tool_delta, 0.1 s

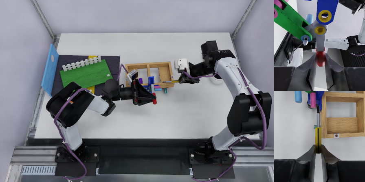R 190 793 492, -74 67 9, -3 -17 99, 11. L 55 788 401, 99 1 12, 0 -99 11, 16. Camera 955, -2 88 48, 100 2 0

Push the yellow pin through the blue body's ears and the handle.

R523498506502506497489 L500500500500500500484
